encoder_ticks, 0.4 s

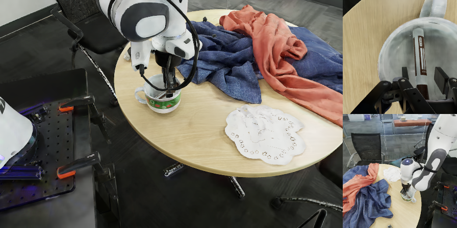R joints 5 28 5 -140 -6 165 23, 454 88 74, -4 0 -100, 16 99 0, 44. Camera 322 -432 606, 16 61 -78, 96 -29 -2
2104,2369,2100,459,1980,3931,2306,44

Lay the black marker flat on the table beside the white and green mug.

2105,2374,2100,464,1981,3931,2309,4
